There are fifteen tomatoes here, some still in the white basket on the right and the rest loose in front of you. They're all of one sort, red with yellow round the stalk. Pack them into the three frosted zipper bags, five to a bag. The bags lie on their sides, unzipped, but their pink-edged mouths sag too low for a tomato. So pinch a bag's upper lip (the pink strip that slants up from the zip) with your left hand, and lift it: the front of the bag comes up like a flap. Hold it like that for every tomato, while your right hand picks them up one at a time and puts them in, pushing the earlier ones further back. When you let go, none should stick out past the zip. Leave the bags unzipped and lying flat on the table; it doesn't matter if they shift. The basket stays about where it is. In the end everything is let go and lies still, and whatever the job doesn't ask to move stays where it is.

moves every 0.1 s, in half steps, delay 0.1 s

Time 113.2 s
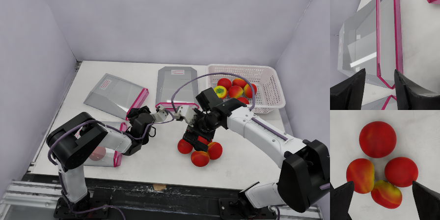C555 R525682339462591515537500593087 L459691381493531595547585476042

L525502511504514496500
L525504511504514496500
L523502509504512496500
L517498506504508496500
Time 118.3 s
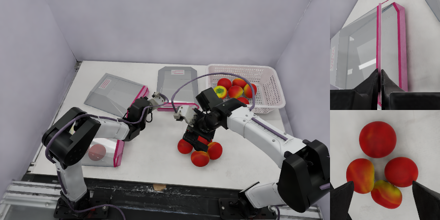C555 R525682339462591515537500593087 L459686392499537593562573472004

L507424491475500438497
L503426492474500434497
L501426492474500432497
L497428492474500430497
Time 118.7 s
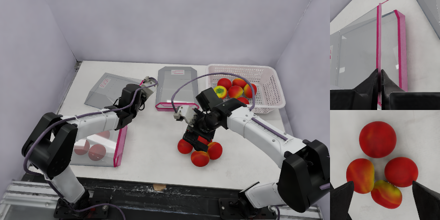C555 R525682339462591515537500593087 L458676394508546589577554466004

L495432493474500429497
L491434493474500427497
L489434493472500427497
L485436494472500427497
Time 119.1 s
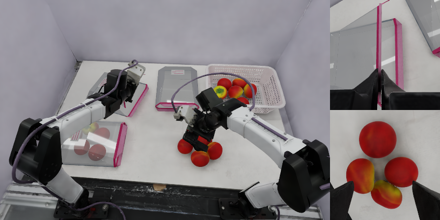C555 R525682339462591515537500593087 L454666396520551584588529462004

L481436494470500427497
L473434495470502427497
L467430496470502427497
L467436496471502437497
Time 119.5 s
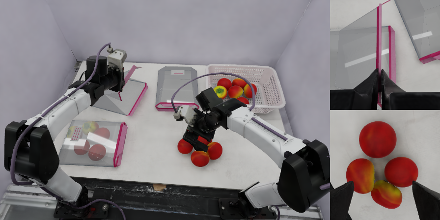C555 R525682339462591515537500593087 L448656399533551580593499463004

L475446497474504447497
L499470490478506462497
L512484485485508472497
L520490482490506479497
